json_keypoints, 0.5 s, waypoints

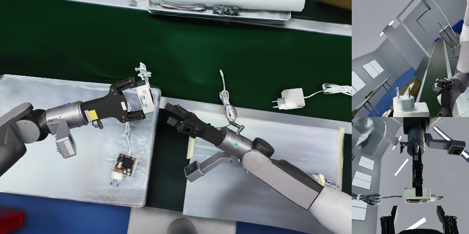R 354 87 249, 24 89 39, -59 -19 78, 70. L 376 154 288, 37 -93 6, -71 -32 -62, 59. Camera 193 56 981, 21 3 -98, 13 -99 0
{"right": {"points": [325.5, -20.1, 202.1, 380.9, 94.9, 213.6, 327.7, 78.2, 284.3]}, "left": {"points": [331.4, 265.6, 281.1, 348.2, 141.7, 263.2, 404.3, 167.3, 312.4]}}

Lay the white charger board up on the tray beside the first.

{"right": {"points": [333.8, 18.8, 222.0, 388.9, 134.0, 234.0, 335.5, 116.7, 304.8]}, "left": {"points": [331.3, 265.0, 281.3, 362.7, 147.7, 276.3, 389.9, 160.2, 300.2]}}
